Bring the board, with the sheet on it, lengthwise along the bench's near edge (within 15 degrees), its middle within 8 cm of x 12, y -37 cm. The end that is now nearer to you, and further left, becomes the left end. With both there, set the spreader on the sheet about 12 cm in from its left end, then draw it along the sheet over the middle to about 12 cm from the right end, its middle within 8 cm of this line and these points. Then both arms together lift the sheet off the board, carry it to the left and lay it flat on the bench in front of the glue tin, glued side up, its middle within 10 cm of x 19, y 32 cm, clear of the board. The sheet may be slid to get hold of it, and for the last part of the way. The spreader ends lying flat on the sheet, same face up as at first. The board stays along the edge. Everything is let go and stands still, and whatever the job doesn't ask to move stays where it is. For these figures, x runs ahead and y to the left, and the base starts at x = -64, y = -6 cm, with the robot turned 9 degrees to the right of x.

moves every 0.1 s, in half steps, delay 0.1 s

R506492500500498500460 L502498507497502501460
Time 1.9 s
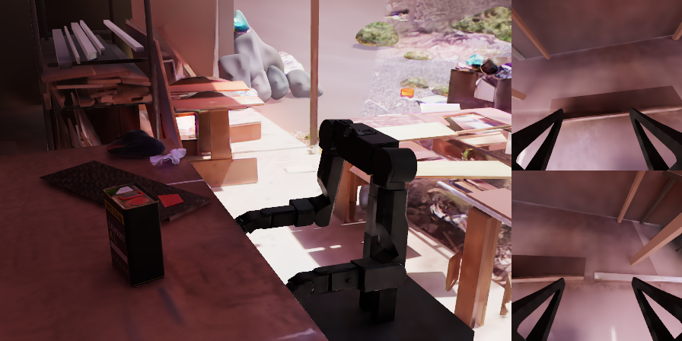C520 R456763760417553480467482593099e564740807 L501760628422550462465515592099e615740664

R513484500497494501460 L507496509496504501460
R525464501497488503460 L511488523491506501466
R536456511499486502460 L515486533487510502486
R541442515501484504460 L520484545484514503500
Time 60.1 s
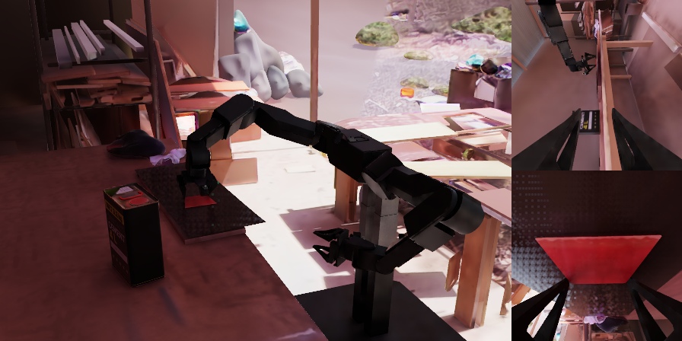C520 R443691719489595530406500467087e486616762 L543694639419499559500600501045e621639582

R485510576503510497500
R484510579503510497500
R482506579503510499500
R480506580504512499500
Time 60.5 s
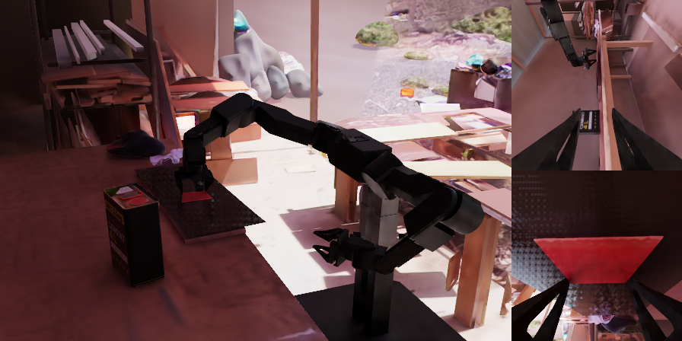C520 R440692733492595531404501472087e485617770 L543694639419499559500600501045e621639582

R478504577503512499500
R476504578502514501500
R474502584502516501500e501516549
R476502583502514501500e502518548
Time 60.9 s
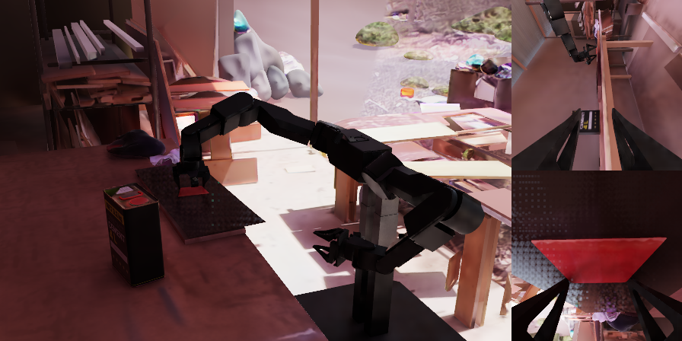C520 R436692747494594535402502479087e486618778 L543694639419499559500600501045e621639582

R476508577500514500500
R477512575501512498500
R476514577503514499500
R478518584503516499500
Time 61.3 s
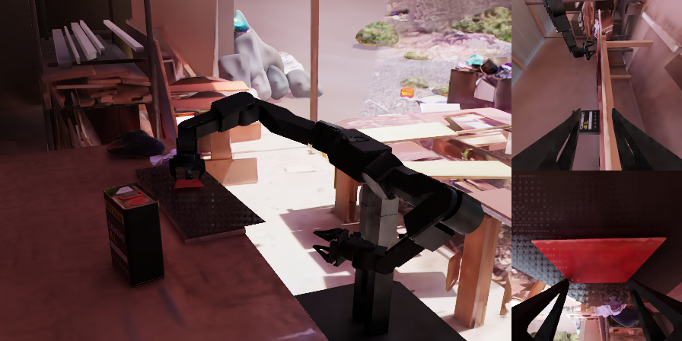C520 R430690760494594534401500485087e487620785 L543694639419499559500600501045e621639582

R481522582503516497500
R482522585503516497500
R481522582503516497500
R482520579503514497500
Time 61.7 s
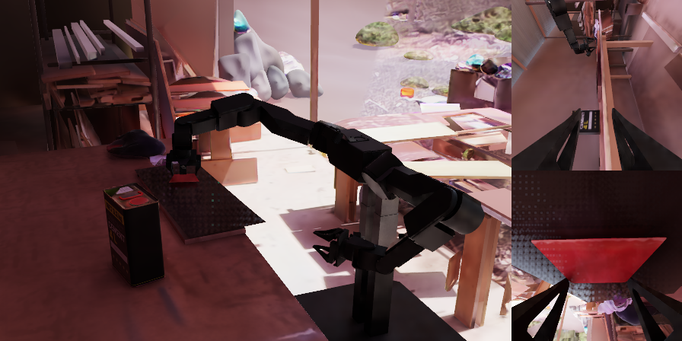C520 R426690773497593536400499492087e487622788 L543694639419499559500600501045e621639582

R490520558503512497500
R493520549503510497500
R494520545501508496500
R494522547501508498500
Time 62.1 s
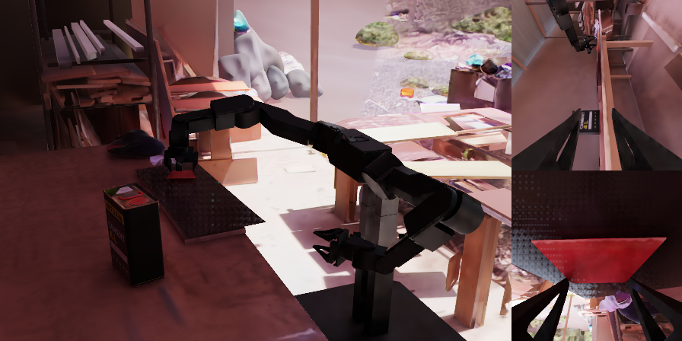C520 R423690781498593536400500496087e486624789 L543694639419499559500600501045e621639582

R496522541501508496500
R498520533499508496500
R499518521501506498500
R500518517
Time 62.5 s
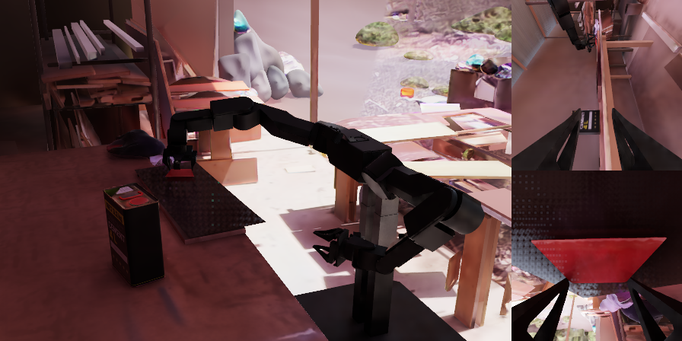C520 R422690787499593537400499499087e486625789 L543694639419499559500600501045e621639582

R500520517
R498520523
R498520523
R498518516
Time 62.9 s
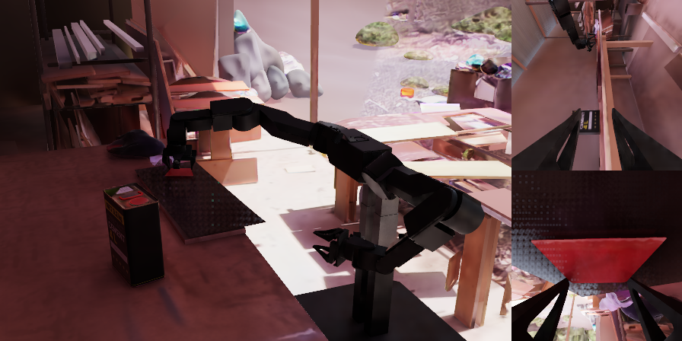C520 R421690790499593537400499499087e485626789 L543694639419499559500600501045e621639582

R501518509
R502518505
R506518502
R506518502
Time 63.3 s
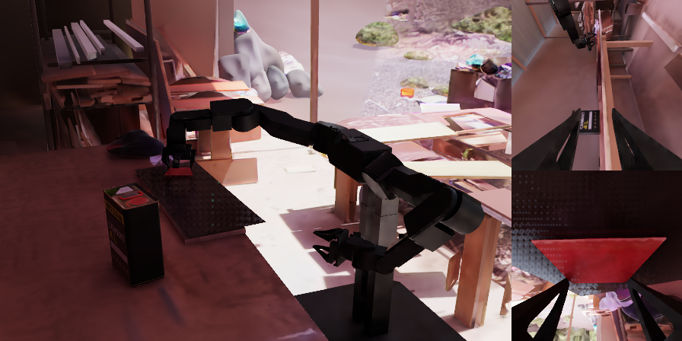C520 R421690791499593537400499500087e485627789 L543694639419499559500600501045e621639582

R506518500
R504516499
R502510501
R502506501
